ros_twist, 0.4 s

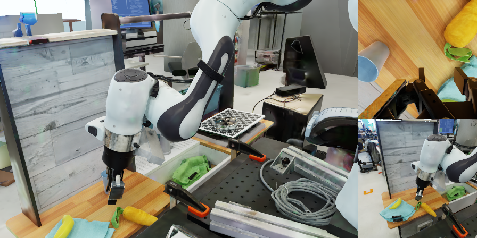R 551 155 71, 23 8 -97, -82 55 -15, 42. Camera -7 520 554, 61 -69 -38, -75 -66 0

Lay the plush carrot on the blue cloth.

twist: {linear: {x: -0.081, y: -0.064, z: 0.034}, angular: {x: 0.27, y: 0.63, z: -1.23}}
gripper: {position: 0.042}
